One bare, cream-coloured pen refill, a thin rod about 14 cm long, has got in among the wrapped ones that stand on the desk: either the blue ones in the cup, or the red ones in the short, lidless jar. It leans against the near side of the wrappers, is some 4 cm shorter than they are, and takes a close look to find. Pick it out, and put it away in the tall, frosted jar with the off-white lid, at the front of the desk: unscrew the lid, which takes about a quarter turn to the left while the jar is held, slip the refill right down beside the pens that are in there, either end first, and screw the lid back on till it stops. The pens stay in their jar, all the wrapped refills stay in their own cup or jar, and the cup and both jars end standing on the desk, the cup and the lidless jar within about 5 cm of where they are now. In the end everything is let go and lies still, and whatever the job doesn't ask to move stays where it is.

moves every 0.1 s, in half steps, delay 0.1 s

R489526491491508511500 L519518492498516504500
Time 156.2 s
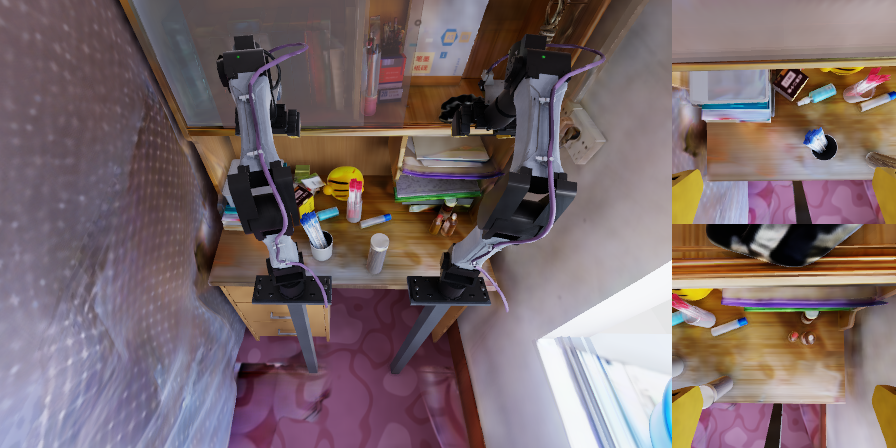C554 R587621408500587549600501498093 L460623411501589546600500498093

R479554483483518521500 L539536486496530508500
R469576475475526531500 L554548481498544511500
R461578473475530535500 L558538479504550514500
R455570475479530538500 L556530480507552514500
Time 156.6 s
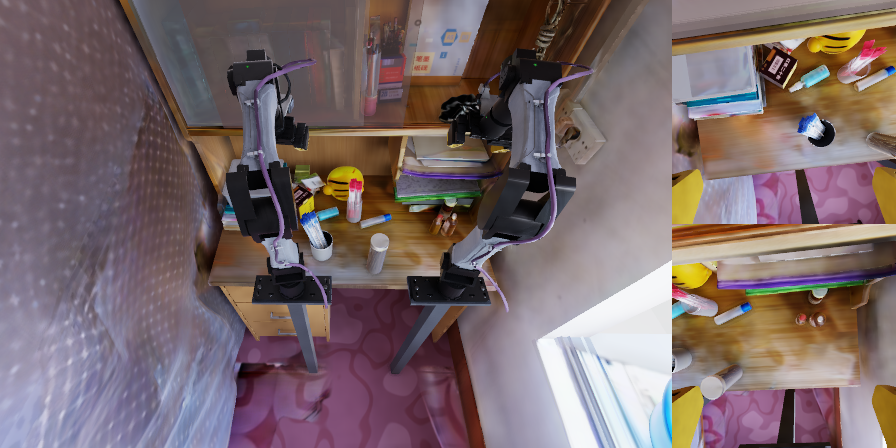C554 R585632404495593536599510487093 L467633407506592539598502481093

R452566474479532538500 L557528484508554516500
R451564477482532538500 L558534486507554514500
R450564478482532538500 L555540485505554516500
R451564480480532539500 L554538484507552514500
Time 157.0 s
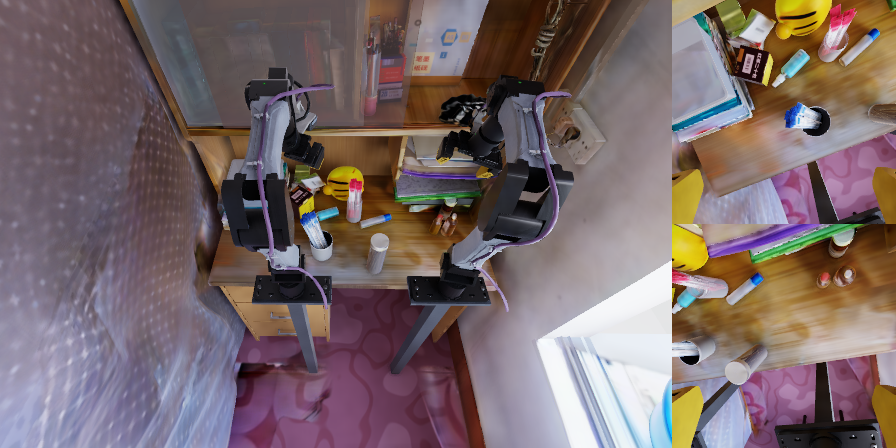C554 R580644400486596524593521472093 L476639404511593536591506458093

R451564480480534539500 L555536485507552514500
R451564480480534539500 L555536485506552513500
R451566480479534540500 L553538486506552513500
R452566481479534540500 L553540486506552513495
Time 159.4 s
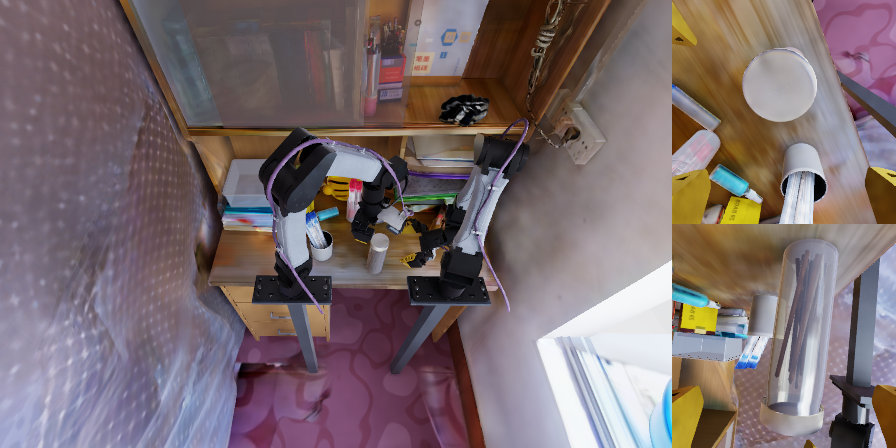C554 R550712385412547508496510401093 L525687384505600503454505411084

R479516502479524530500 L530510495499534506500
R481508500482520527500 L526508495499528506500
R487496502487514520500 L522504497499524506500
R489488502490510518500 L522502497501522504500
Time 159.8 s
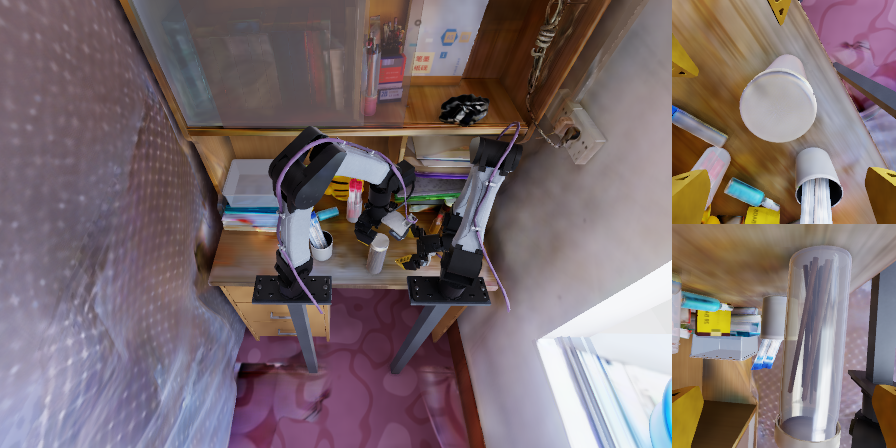C554 R548717386410541513488505401093 L528690383503600501443502418084

R491486497491508515500 L522504497498522504500
R490486492488506515500 L518506495498522504500
R491486489487506513500 L519506497499522506500
R491486489487504513500 L520504494499522506500
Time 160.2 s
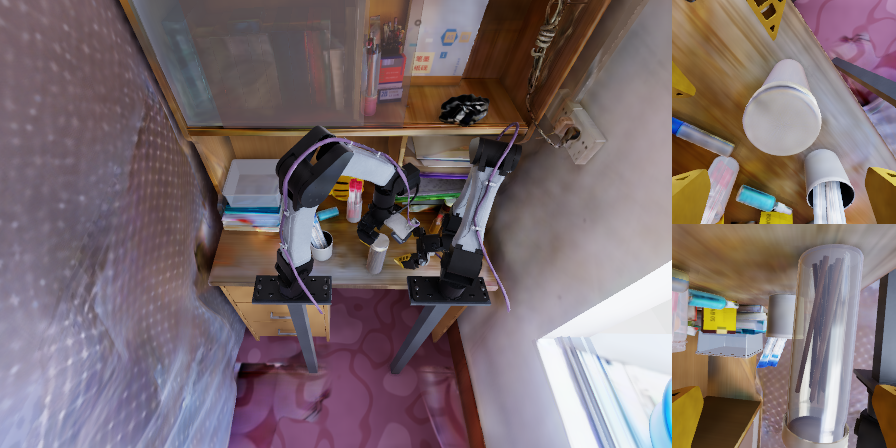C554 R548716387409539515485505401093 L531692383501600501435501424084

R491488489489504512500 L517500496498516504500
R492492488489502509500 L511498498498510504500
R495494489492502505500 L506496501498506504500
R497496492493500504500 L504496499499506503500
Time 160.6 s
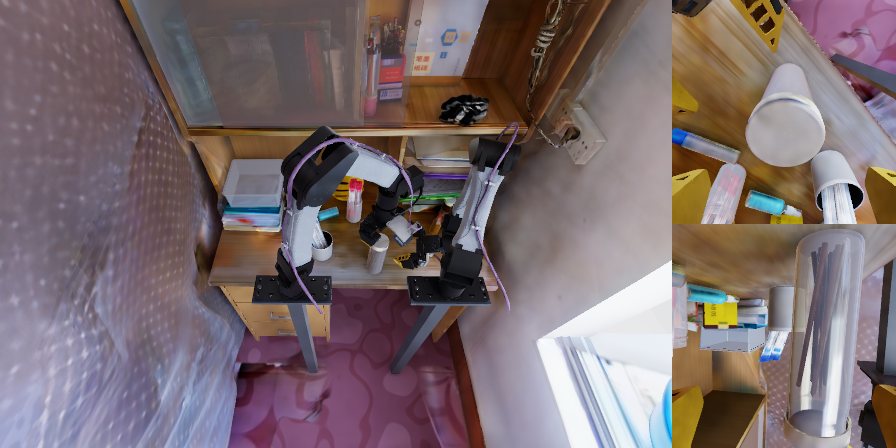C554 R547716387408536516484502401093 L532692382500600501432500427084

R498498494 L503496498498506504500
R498498494 L503496498498506504500
L501496497
L496498493
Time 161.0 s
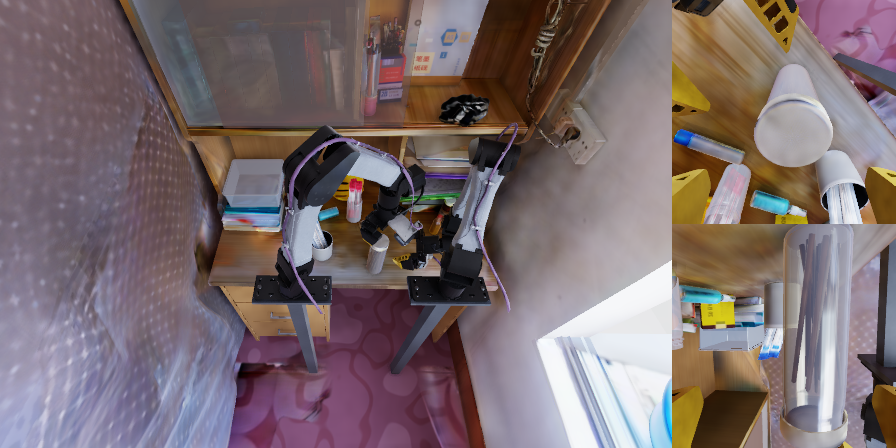C554 R547715385407534515483498401093 L534692383501600501431501428084

R502502503 L490498492
R502502503 L490500492
L495500496
hold
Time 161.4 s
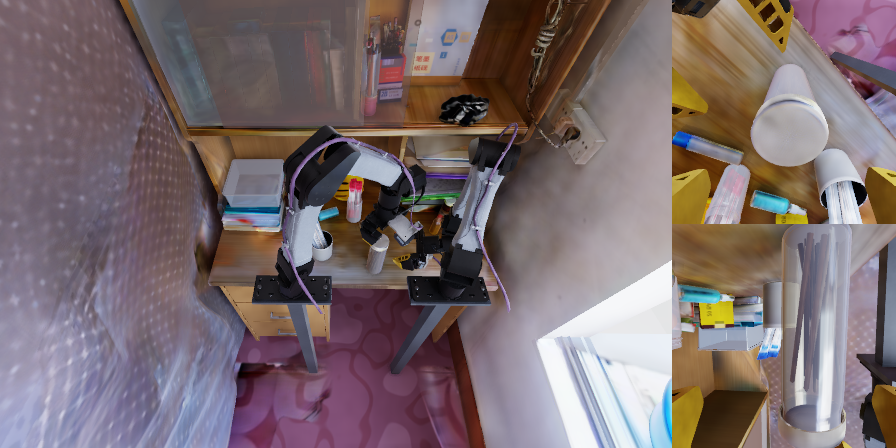C554 R547715385407534515484498401093 L533692383499600500430499429084

hold
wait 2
R478508495499488498500 L505522504502498496500
R455516489499474498500 L510544508503498493500
R438522486501464497500 L504560507
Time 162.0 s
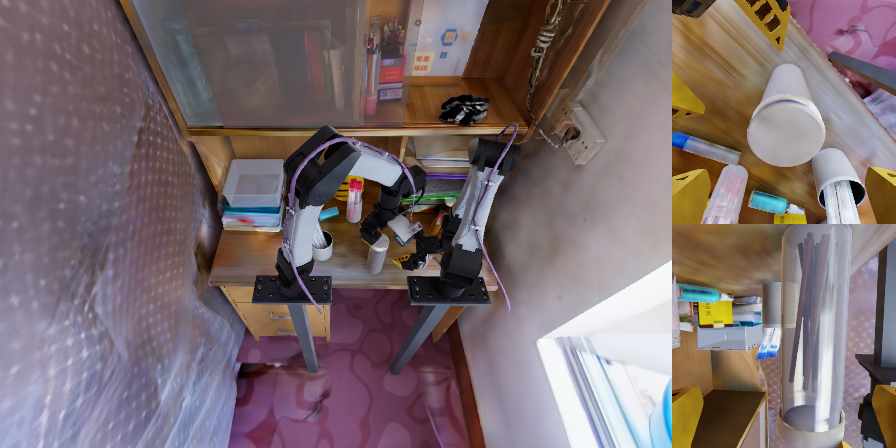C554 R544715384407534510489497401093 L533693383499600500430499429084

R435524492503462498500 L497570502501498497500
R447522504506470498500 L496558501
R456520510506476498500 L499544503
R468514509504484499500 L502530503
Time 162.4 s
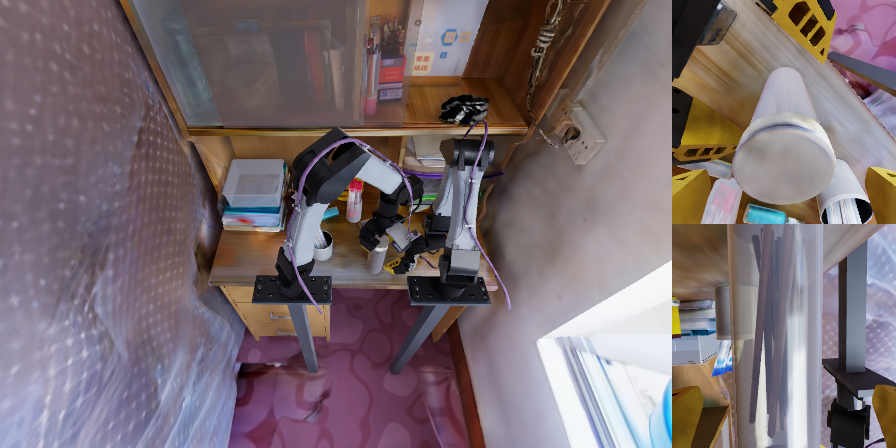C554 R535718380407535490510497401093 L532701382497600499430497429084

R475510509504488499500 L499524503
R483508511506492501500 L498522501501498497500
R486506512506494501500 L496520501
R491506511504496499494 L494518499500498500494
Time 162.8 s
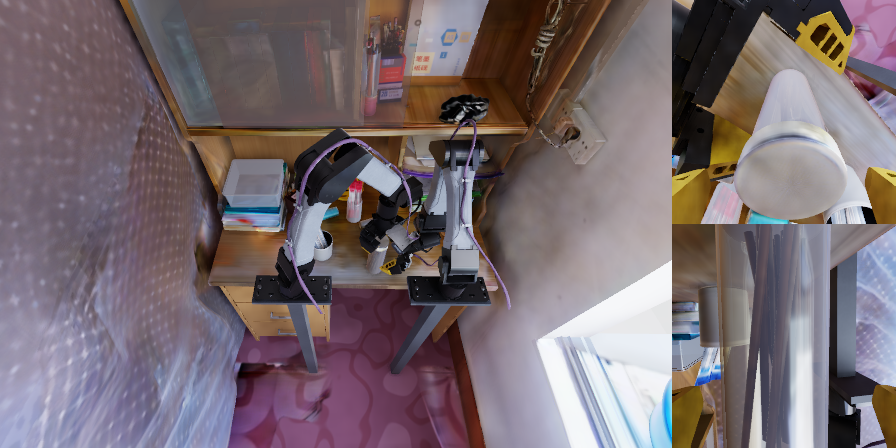C554 R532719380408535485515497401093 L533703383498600500430499429084

R491502508503498501494 L496514501501498497494
R494502509503500501488 L496512501501498497488
R494502509503500501488 L496512501501498497488
R494502509503500501488 L496512501501498497488
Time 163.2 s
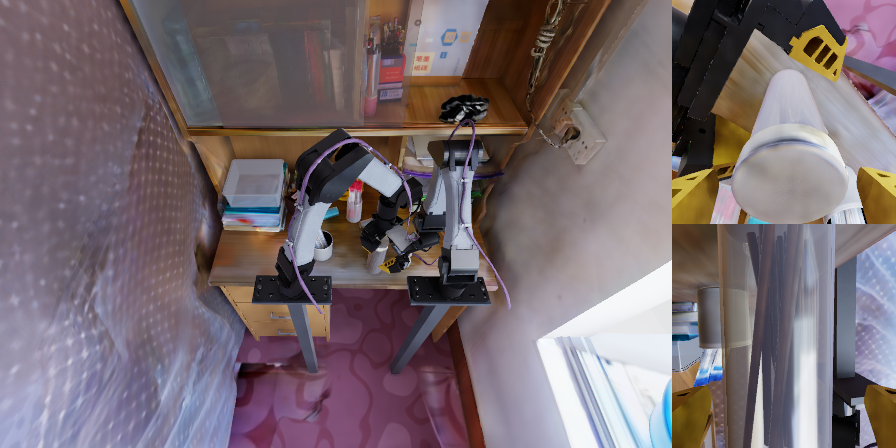C554 R532720380408535484516497401079 L533704382498600499430498429069

R494502509504500502488 L496510501501500497488
R494502509506500501488 L498506501501500497488
R496502508504500502488 L500502500502500499488
R497500507503500501488 L502500499500500500488
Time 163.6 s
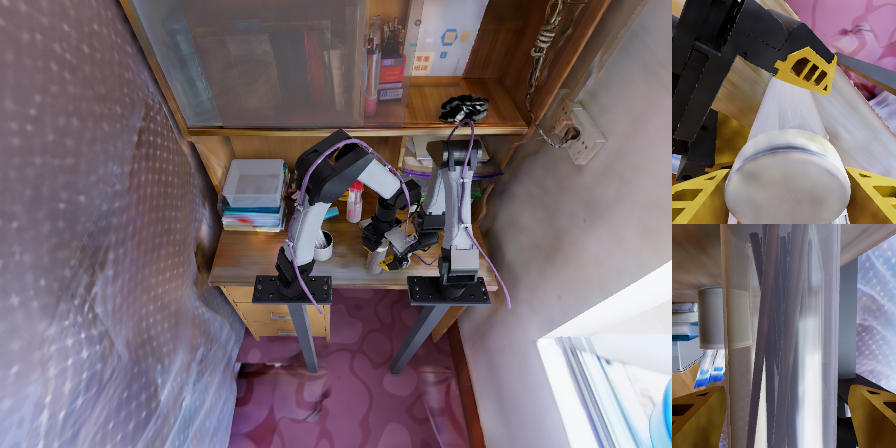C554 R531720381408535484516498401064 L532705382499600500430499429057

R499500503501500502488 L500500500500500500488
R499500503500500500488 L500500500500500500494
R500500500500500500488 L500500500500500500494
R500500500500500500494 L500500500500500500494
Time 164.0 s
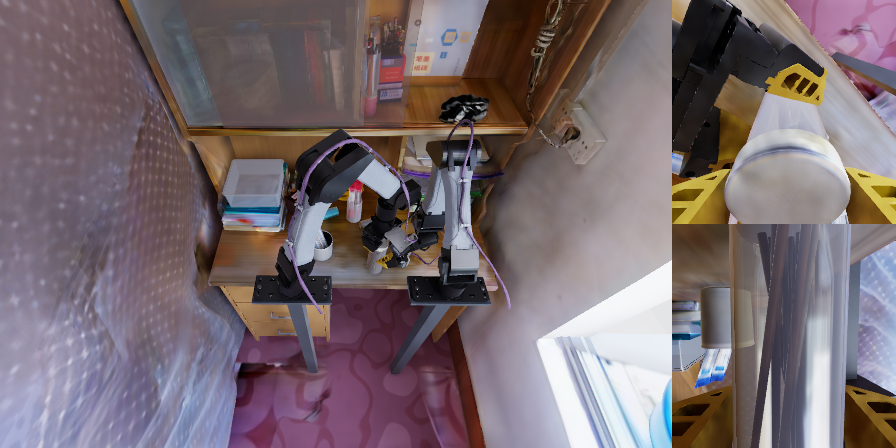C554 R531720381408535485516499401052 L532705382499600500430499429056

R500500500500500500494 L500500500500500500504
R500500500500500500494 L500500500500472500500
R500500500500500500504 L500500500500444500500
L500500500500400500500
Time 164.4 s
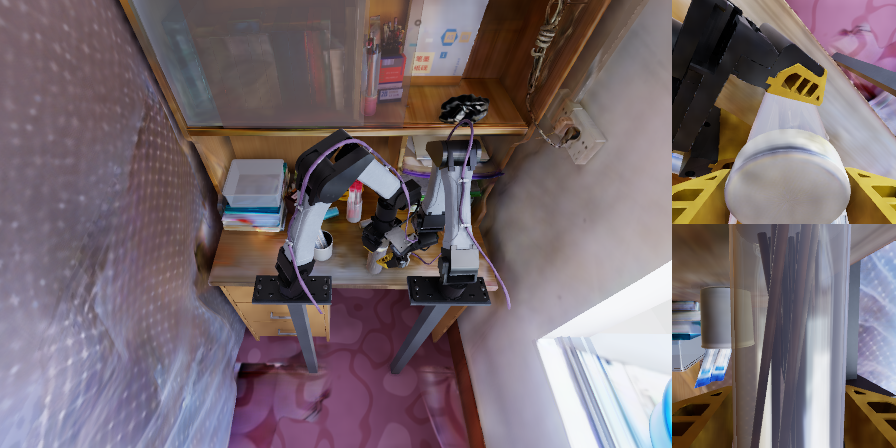C554 R531720381408535485516499401052 L532705382499600500433499425056

L500500500500366500500
L502500499500342500500
L502500499500332500500
L502502499500330500500
